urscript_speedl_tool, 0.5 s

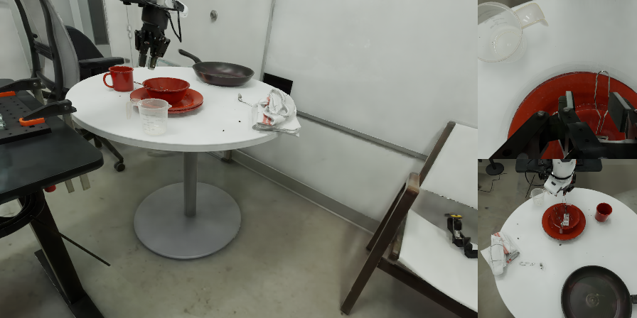R -267 197 820, -18 94 -27, -83 0 56, 40. Camera 353, 6 53 85, 99 -11 0

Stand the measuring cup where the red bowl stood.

speedl(in_tool([0.055, -0.108, 0.024, -0.10, -0.22, 0.22]), a=5)
rq_move(143)
